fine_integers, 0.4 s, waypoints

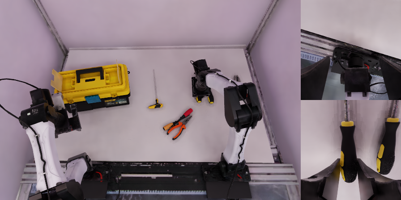R 390 -226 33, 35 -4 -94, 1 -100 4, 30. L 131 360 196, 32 10 -94, 31 -95 0, 88. Camera -172 -7 975, 50 3 -87, 1 -100 -3
39033,-22586,3284,30550,195,5467,2980,13098,36015,19620,-30113,-4779,-5182,8797

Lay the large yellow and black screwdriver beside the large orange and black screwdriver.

38992,-22064,1968,30944,252,5493,0,13113,36012,19639,-30113,-4777,-5188,8844
